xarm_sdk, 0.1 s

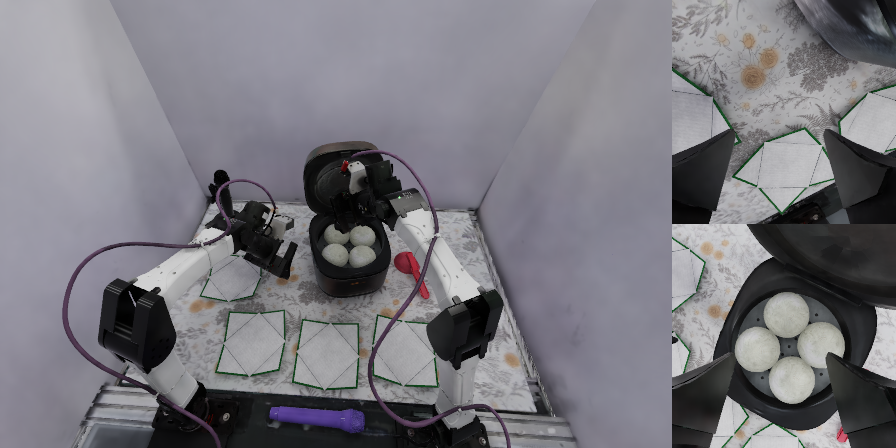R 460 -49 271, 56 53 -64, 65 -76 -6, 92. L 360 164 141, 32 -32 -89, -46 -88 15, 92. Camera -72 -45 850, 66 4 -75, 7 -100 1
right.set_servo_cartesian([460.2, -49.3, 271.5, -174.3, -50.0, 36.1])
right.set_gripper_position(847)
left.set_servo_cartesian([359.6, 163.7, 140.7, 170.4, -25.4, -23.4])
left.set_gripper_position(850)

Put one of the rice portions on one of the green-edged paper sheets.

right.set_servo_cartesian([424.1, -91.9, 206.7, -180.9, -29.4, 44.6])
right.set_gripper_position(841)
left.set_servo_cartesian([359.6, 163.6, 140.8, 170.4, -25.5, -23.4])
